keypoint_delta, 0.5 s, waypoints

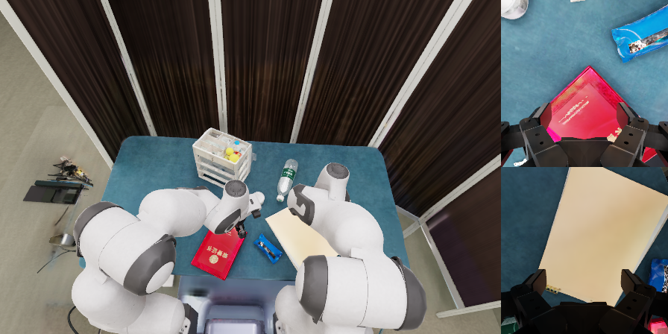R 280 1067 470, -1 100 0, -58 0 -81, 85. L -29 1129 442, 0 100 1, 37 1 -93, 75. Camera 1229, 2 84 54, 100 -2 0

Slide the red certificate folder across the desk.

L527524506504499494495501500
